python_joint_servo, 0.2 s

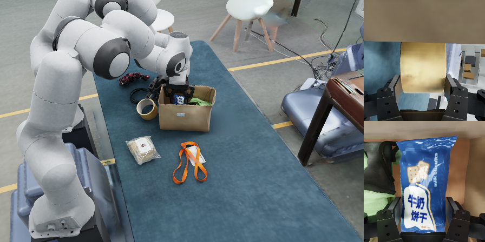R joints 20 26 16 -113 -10 138 108, 499 106 101, 0 0 -100, -93 36 0, 51. L joints 4 40 6 -109 -28 85 33, 385 197 61, -72 -56 -41, -33 -25 91, 49. Camera 207 -906 1020, 20 68 -70, 96 -29 0
right.servo_j([0.350, 0.455, 0.285, -1.973, -0.176, 2.402, 1.890])
right.gripper.move(0.051)
left.servo_j([0.068, 0.691, 0.104, -1.906, -0.497, 1.481, 0.574])
left.gripper.move(0.049)

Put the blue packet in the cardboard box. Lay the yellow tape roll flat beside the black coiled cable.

right.servo_j([0.366, 0.507, 0.267, -1.972, -0.199, 2.455, 1.908])
left.gripper.move(0.009)
